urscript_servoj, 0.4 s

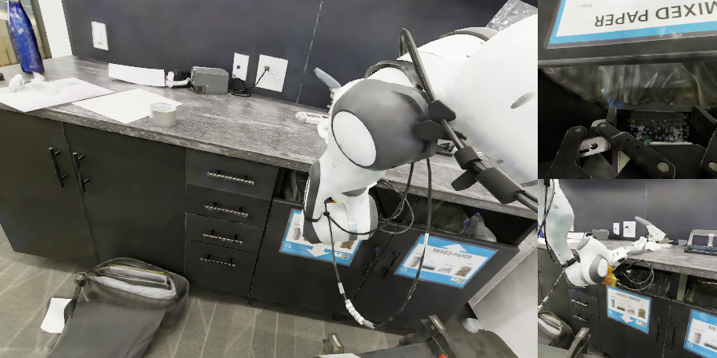R joints 31 68 -29 -111 33 212 20, 692 -100 -124, 67 -42 -61, 48 87 -8, 88. Camera 26 377 372, 80 -26 -54, -18 -97 18
servoj([0.5471, 1.1839, -0.5134, -1.9459, 0.5773, 3.6948, 0.3432])
rq_move(0)

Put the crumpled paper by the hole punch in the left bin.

servoj([0.5011, 0.9067, -0.4664, -2.1711, 0.4013, 3.5781, 0.3062])
rq_move(35)
